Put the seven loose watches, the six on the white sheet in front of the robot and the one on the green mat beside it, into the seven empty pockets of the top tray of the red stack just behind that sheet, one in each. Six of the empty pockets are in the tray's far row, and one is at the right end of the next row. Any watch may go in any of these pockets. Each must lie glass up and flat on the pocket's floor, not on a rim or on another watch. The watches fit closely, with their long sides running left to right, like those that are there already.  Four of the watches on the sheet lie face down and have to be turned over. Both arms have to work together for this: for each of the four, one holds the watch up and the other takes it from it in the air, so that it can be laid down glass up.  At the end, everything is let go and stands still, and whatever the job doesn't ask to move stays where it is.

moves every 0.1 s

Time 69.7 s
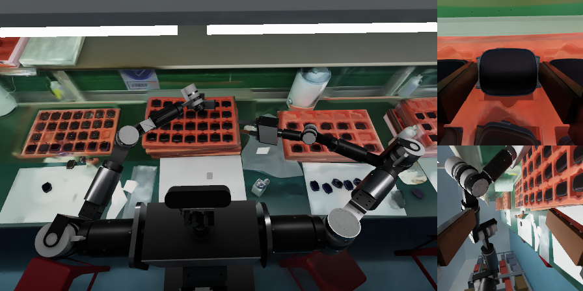C561 R521742411407520532519598494064e670728358 L477786480500573568600500501052e410715380

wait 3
L500502500
L500502500
L500501500499500500514
L500501500499500500510
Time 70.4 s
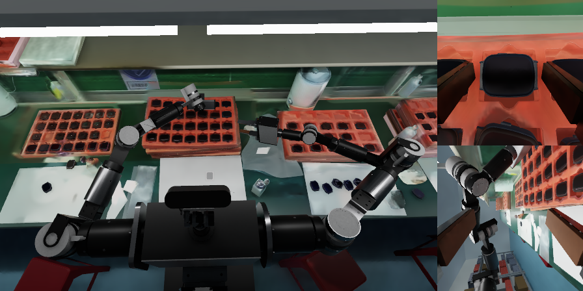C561 R521742411407520532519598494064e670728358 L476786480500573568600500501061e410715380

hold
hold
hold
hold
L500497499
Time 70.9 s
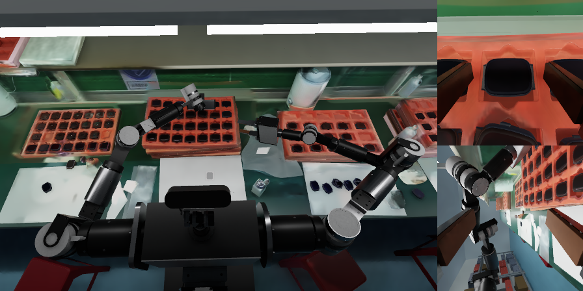C561 R521742411407520532519598494064e670728358 L477786480500573568600500501062e410715380

L500493499
L500486494500500500512
L500480488500500500512
L499473478
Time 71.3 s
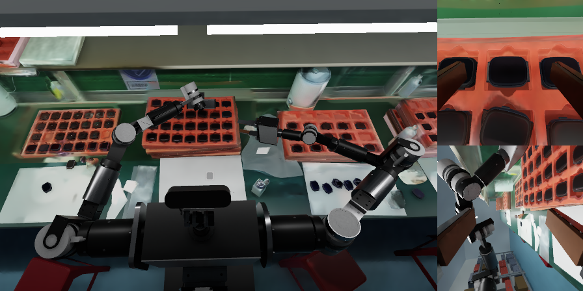C561 R521742411407520532519598494064e670728358 L477780475500574568600500501073e408708380

L498470470
L497470466
L497473465
L497481471
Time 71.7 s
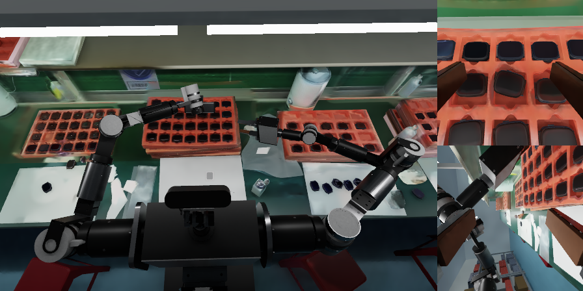C561 R521742411407520532519598494064e670728358 L476769461499574568600500501073e401695380

L496489477
L497495485
L499497493e496501501
L500499497e498504502
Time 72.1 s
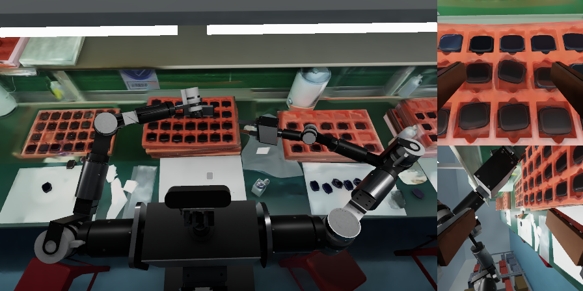C561 R521742411407520532519598494064e670728358 L475766455500573568600500501073e398691379

hold
hold
hold
hold
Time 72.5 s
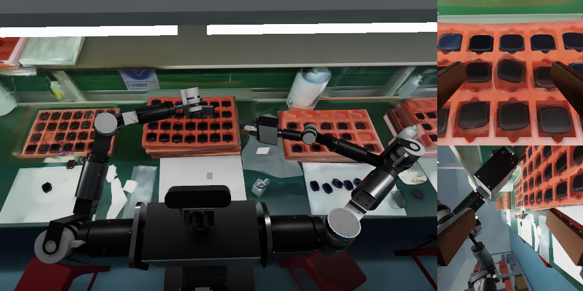C561 R521742411407520532519598494064e670728358 L475767455500573568600500501073e398692379

hold
hold
hold
hold
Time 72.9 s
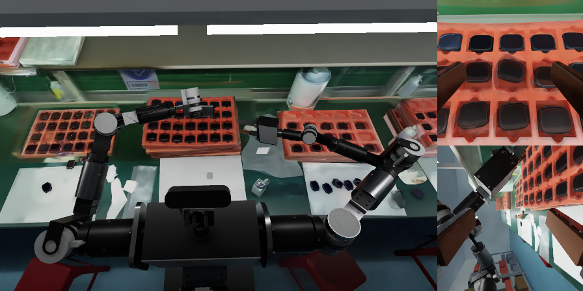C561 R521742411407520532519598494064e670728358 L475767455500573568600500501073e398692379

hold
hold
hold
hold
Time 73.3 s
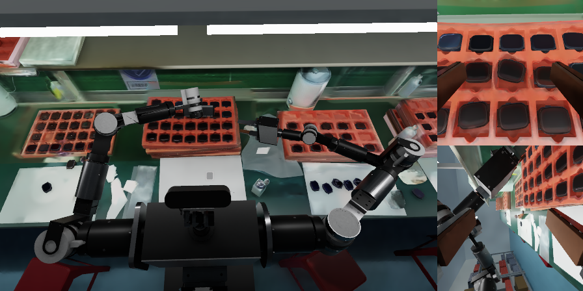C561 R521742411407520532519598494064e670728358 L475767455500573568600500501073e398692379

done
